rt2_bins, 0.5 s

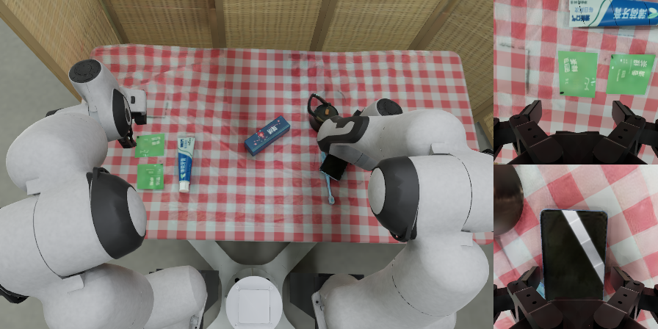R 451 -266 16, -2 10 -99, -49 -87 -8, 85. L 473 400 133, 0 0 -100, -99 -12 0, 85. Camera 69 42 1092, 30 1 -95, 3 -100 0

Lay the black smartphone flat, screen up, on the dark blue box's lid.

0 128 128 129 128 128 128 0 128 128 128 128 128 128 0
